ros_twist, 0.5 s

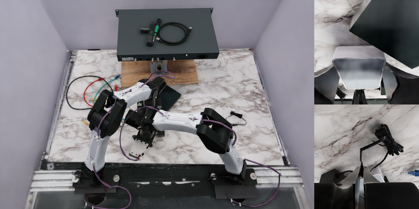R 196 80 33, -3 16 -99, 36 92 13, 7. L 297 69 14, 6 1 -100, 0 -100 -1, 70. Camera -156 40 965, 49 -1 -87, -2 -100 0

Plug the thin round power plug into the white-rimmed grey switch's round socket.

right_twist: {linear: {x: -0.002, y: -0.004, z: -0.002}, angular: {x: 0.00, y: -0.01, z: 0.17}}
right_gripper: {position: 0.000}
left_twist: {linear: {x: 0.002, y: 0.000, z: 0.001}, angular: {x: 0.00, y: 0.00, z: 0.00}}
left_gripper: {position: 0.059}
